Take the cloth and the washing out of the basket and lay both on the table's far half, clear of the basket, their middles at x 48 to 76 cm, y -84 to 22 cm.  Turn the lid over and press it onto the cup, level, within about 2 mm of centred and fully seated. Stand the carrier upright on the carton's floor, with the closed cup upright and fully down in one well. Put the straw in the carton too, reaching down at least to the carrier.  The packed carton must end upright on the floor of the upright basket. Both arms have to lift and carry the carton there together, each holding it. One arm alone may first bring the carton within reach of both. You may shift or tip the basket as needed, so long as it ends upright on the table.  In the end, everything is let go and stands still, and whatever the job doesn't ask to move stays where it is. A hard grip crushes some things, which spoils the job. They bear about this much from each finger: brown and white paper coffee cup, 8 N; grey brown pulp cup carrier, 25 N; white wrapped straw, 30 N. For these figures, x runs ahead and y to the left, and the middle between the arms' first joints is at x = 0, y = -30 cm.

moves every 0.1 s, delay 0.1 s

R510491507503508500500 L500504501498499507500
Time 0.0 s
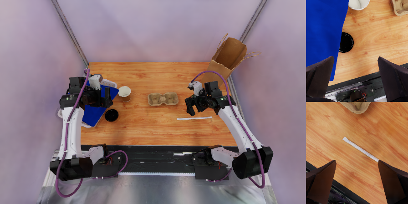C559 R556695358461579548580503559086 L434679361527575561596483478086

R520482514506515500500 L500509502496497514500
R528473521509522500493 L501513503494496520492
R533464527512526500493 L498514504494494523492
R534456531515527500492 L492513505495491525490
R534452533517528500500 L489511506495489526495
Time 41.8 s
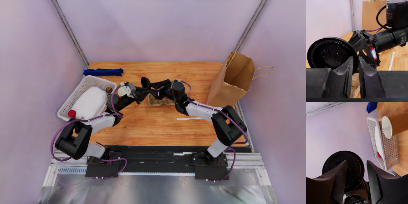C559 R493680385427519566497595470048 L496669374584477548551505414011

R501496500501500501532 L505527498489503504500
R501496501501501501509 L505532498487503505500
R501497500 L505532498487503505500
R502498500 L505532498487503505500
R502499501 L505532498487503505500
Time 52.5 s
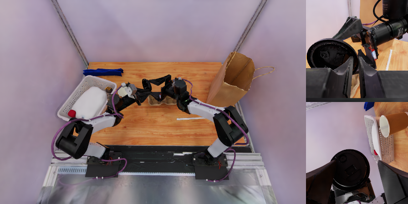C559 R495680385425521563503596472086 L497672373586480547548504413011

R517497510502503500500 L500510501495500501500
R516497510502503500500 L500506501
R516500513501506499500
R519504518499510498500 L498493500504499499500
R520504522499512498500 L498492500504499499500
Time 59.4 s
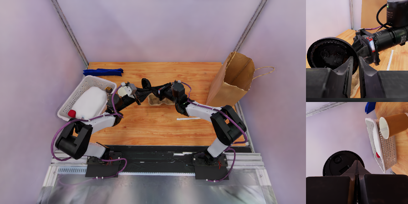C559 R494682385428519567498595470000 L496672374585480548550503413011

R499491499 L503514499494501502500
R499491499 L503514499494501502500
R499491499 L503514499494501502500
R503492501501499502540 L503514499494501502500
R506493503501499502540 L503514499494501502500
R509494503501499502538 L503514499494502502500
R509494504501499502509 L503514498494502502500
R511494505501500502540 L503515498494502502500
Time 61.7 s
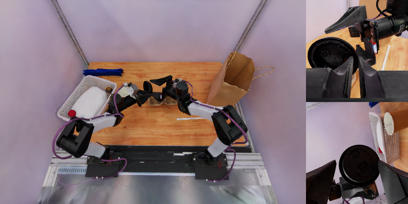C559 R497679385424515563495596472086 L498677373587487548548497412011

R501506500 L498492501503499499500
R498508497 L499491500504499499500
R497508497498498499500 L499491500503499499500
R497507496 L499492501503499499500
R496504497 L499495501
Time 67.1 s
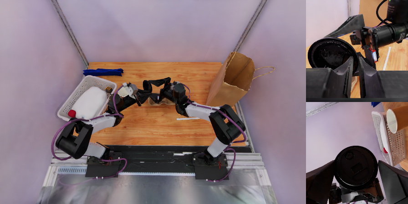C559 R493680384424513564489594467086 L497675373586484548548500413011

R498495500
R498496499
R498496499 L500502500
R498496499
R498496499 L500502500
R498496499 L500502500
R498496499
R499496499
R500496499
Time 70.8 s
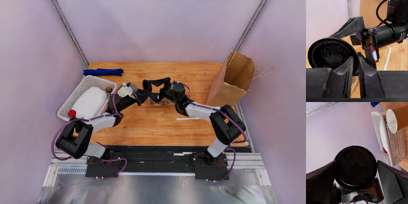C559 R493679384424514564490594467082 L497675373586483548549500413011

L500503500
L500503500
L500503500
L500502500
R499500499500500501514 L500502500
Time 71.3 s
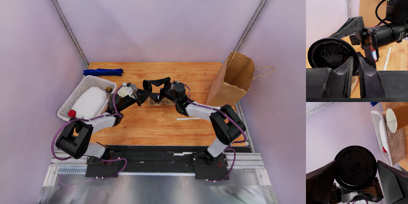C559 R493679384424514563490594467082 L497675373586484548548500412011

R499502499500501501505 L500502501
R501503500
R505505502
R507506504
R509506504
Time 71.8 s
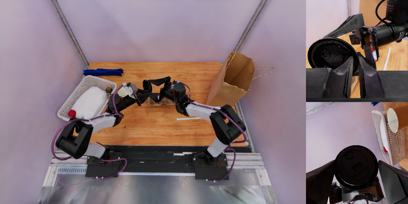C559 R493679384423513563490594468087 L497675373586484548548500412011

R510506505
R509505505499502500494
R508505506499503500494 L499501501
R508505507499504500491 L498502501
R507505507499504500494 L498503501
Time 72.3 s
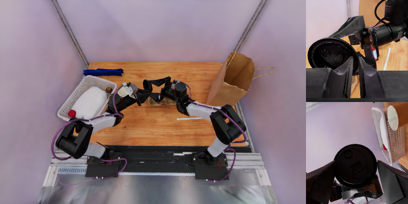C559 R494678383421513561490594468082 L498674373587483547548501412011

R507505507499505500495 L498503501
R507505507499505500495 L499503500
R507505507499505500505 L499503500
R507505507499505500500 L499503500
R507505507498504500500 L499503500
R506504507498504499500 L499503500
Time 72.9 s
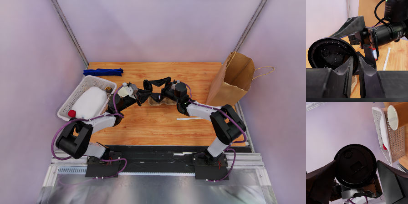C559 R494679383421512560490594468081 L498674373587483547548501412011

R505503506499504499500 L499502500
R505503506499504499500 L499502500
R505503506499503499514 L499502500
R504503506499503499505 L499502501
R504502506499503499500 L499502500
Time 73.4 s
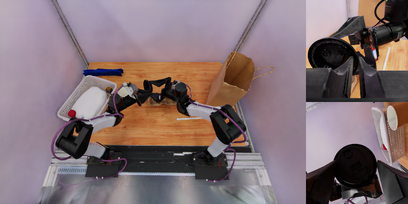C559 R494679383422512561490594468084 L498675373587484547548500412011

R502502504
R497504498 L499495499
R496504497 L499495498
R496503497 L499495498
R496503497 L499495498
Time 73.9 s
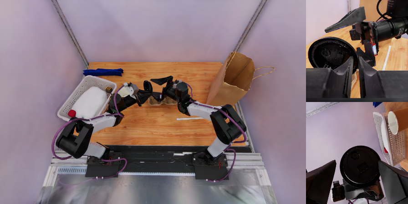C559 R496679385424512563488594468087 L498677373587486548549499413011

R497502497 L500494498
R497501498 L500493498502501498500
R497501498 L500493499502501498500
R497500498 L500493499502501498500
R498501498 L500493499
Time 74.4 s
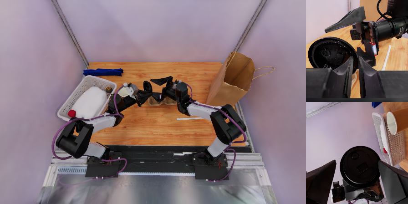C559 R496679385424513564489594468087 L497677373586486549549498413011

R498501498 L501493499
R499501498 L501493499
R499501498 L501494499
L501494499
R499500498 L501494499
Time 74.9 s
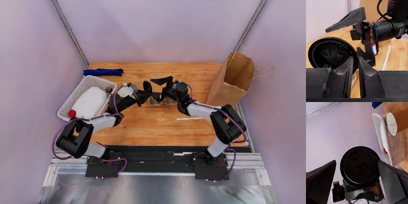C559 R496679385424513564489594468087 L497677373586486549549498413011

R498500498 L501495500
R499500498 L500495501
R499501499 L500496501
R499502499 L500496501
R499502499 L500497501
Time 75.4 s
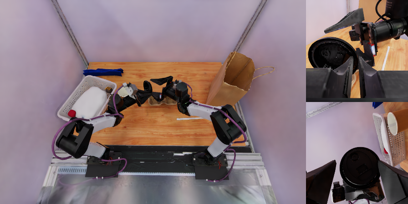C559 R496679385424512564488594468086 L497676373587485547548498412011

R499502499 L500498501
R499503499 L500498501
R499502499 L500498501
R499502499 L500498501
R500503500 L500498501
R500502500
hold
L500498501
R499503499501500497500
R497504499502500494500
R498504499502500495500
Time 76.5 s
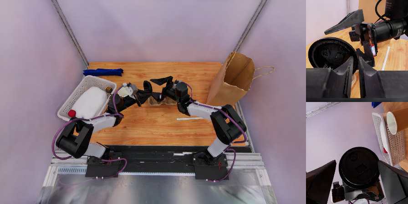C559 R496679385424514564490594467086 L497676373587485547548498412011

R498502499502500496500
R497501498502501497494
R495500497502501498494
R493498496502501499492
R493496496
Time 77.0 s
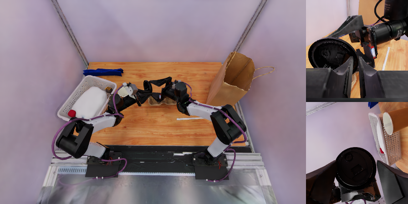C559 R495681385424516563493594468080 L497676373587484547548499412011

R495497498
R496498498
R498499498
R498499498
R498499498
R497499498
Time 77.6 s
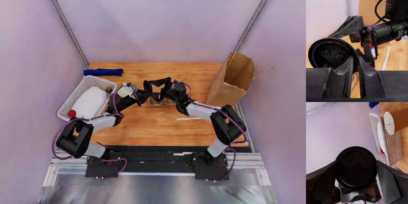C559 R494680384424516564493595468077 L497676373587484547548499412011

R498499498
R498499498
R499499498
R499499498
R499499498
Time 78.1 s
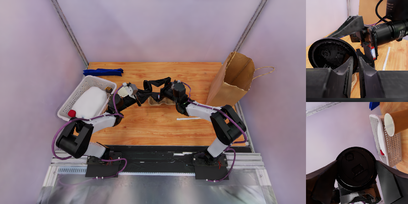C559 R494680385426515565493595469077 L497676373587484547548499412011

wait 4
R499500499500499500494
R499500499500499500494
R499500499500499500488
R499501499500499500488
R499501499500499500488
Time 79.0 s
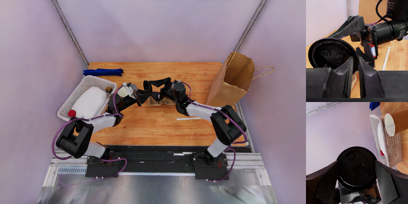C559 R494680385426515565493595470072 L497676373587485547548499412011

R499501499500499500494
R499501499500499500494
R499501499500499500494
R499501499500499500504
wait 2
L500500500501500500518
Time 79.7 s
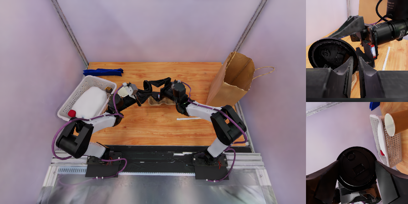C559 R494680385426515565493595470072 L497676373587485547548499412011

L500500500501500500518
L500500500501500500515
R501501502
R501501502
R501501502
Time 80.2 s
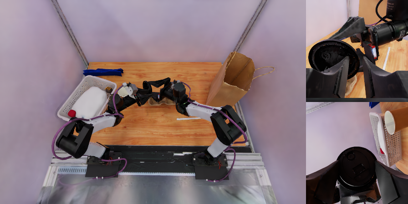C559 R493679384424515564493595470072 L497675373587484547548499412027

R501501502
R501501502 L487498494
R501501502 L474496488
R501501502 L463493479498499503500
R503501504 L459496472495498506500
R504502505 L468502476492497506500
R507503504 L472513474487497510505
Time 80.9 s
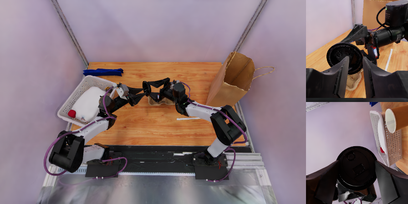C559 R492679383424515563493595470072 L488668370584480550551503414027

R510504503 L474526475481496514505
R512505501500501499500 L470529475478494516500
R509506500503500495500 L464525475477492518500
R507508499507499492500 L463524476476491519500
R506508499507499492500 L471530482476494517500
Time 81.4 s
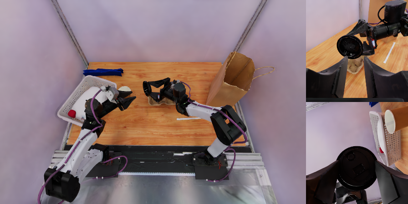C559 R493679383424515563495596472072 L473661360580492560560505420031

R501509499510497489500 L474537483473495516500
R496510500513496486500 L475541485472496515500
R492511501516495483500 L471540487471495516500
R488511502517495481500 L469536487471495516500
R487512504518494480500 L469536486470496516505
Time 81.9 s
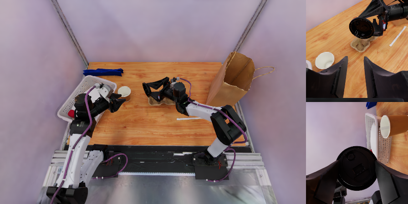C559 R492680383423514562508599487072 L461663358570518569570502429031

R485516502517494479500 L469537485469496515505
R485518502517494478500 L469537483469496514500
R485519502517495478500 L469535481470496514500
R486519502518495477500 L468533480470495515500
R486519503518495477500 L467530480471495515500
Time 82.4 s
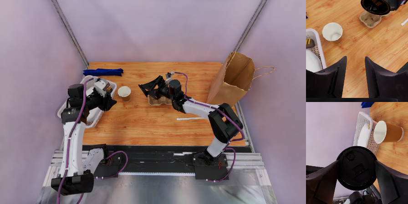C559 R487682383421516559527596509072 L449669358558546567577496437036

R487519504518496477500 L467529480471494515500
R488518506518496478500 L466527480472494515500
R489519505518496478500 L466526480472493515500
R489519505518496478500 L465525480471493515500
R489519506518497477500 L464523480472492514500
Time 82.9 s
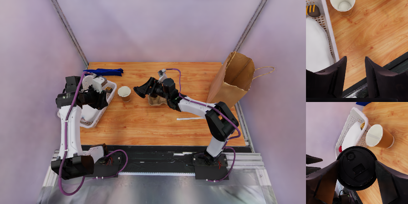C559 R480685383420520557547580537072 L434677358539575554585494447036

R488518506518497477500 L464521479472492514500
R489518506518497477500 L465521479472492514500
R490519506518497477500 L466519479473492514500
R490520506518497477500 L470521479475493512500
R490520506518497477500 L471522479476493511500
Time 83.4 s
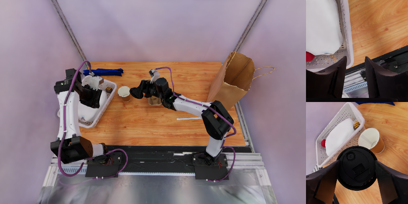C559 R475688383421525556559557557072 L420683357518592535591498458036

R492518505516497480500 L480529480481495508500
R495516505513498483500 L487532482485497506500
R498514506510499486500 L493534483488498503500
R499512506508500488500 L496533486490499502500
R498510505506501490500 L497528489493499501500
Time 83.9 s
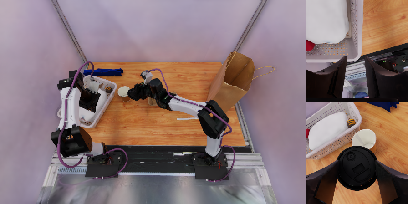C559 R471691384423528557563534570072 L413693355507598520593501463036

R499510503504501492500 L499522491494499500500
R496511503506500490500 L501515490494499499500
R495512504508499488500 L502510490495499498500
R493512504509499487500 L503508489494499498500
R493513503510499486500 L503509488494499498500
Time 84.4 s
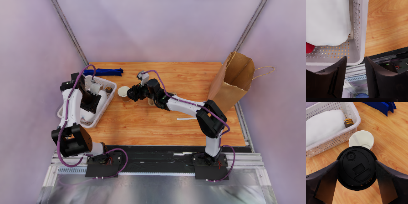C559 R469692385424529557564523573072 L412697355505598520593503463036

R494513503510499486500 L504509487493499498500
R495513504511499486500 L504508487494500498500
R497512505508500488500 L503505490495500498500
R500511505505501491500 L502503492496500498500
R502509504502502494500 L502501494497500499500
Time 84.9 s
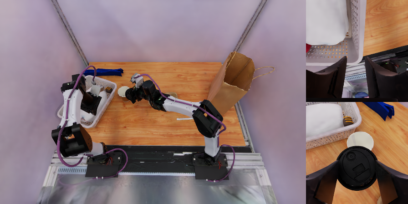C559 R466694384425531558562503578072 L412699353505598517593501464036

R503508504500502496500 L502501497
R502507503499502497500 L502500499
R502507503499502497500
R501507502499502497500
R501506501
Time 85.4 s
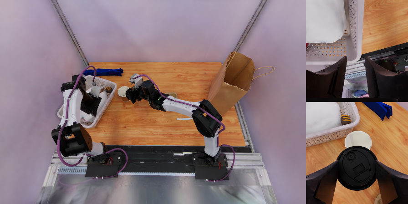C559 R466695385426533559562500578072 L413699352506599514593499464036

R501504500
hold
hold
R499498499
R499498500
R499498500
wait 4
R488503509
R477506518
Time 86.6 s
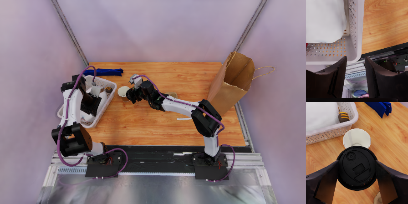C559 R466696386428534560563499577072 L413699352506599514593499464036

R475508519
R474515520
R477516518
R476511519
R480512516
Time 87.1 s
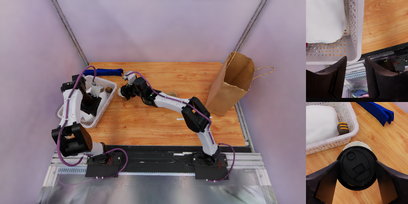C559 R455698394427533560563499577072 L413699352506599514593499464036

R485513512
R488513509
R491512507
R493511506
R496511503
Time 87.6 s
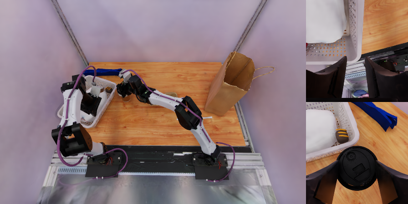C559 R449701399427533560563499577072 L413699352506599514593499464036

R498512502
R500513500
R500514500
R500513500
R500511500
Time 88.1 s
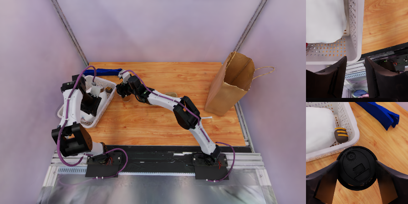C559 R448703400427534560563499577072 L413699352506599514593499464036

R500509500
R500507500
R500507500
R500507500
R501508499
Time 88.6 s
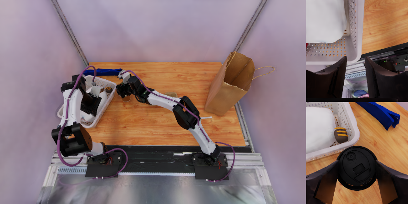C559 R448704400427534560563499577072 L413699352506599514593499464036

R501508499
R502507499
R501503499
hold
hold
